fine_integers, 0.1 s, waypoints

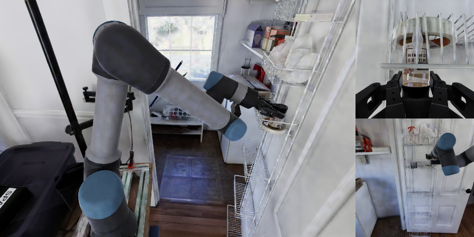R 614 248 317, 90 -21 -37, 23 97 -1, 42. Camera 209 -319 650, 3 85 -53, 100 -3 0
61386,24831,31719,2193,19441,-1593,4161

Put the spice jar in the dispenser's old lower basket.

60811,24914,33104,2152,18603,-1624,156
